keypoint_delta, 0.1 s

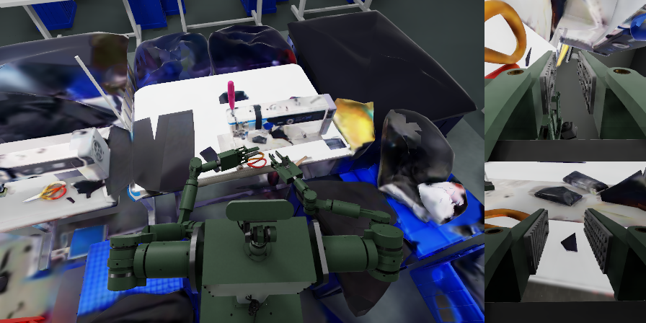R 167 1151 803, -40 29 87, 91 0 41, 34. L 69 1116 804, 89 11 43, -2 -96 28, 20. Camera 1182, 0 83 55, 100 1 0

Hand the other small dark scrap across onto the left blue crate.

R500515503504486505496485502 L500500500500495501500504499
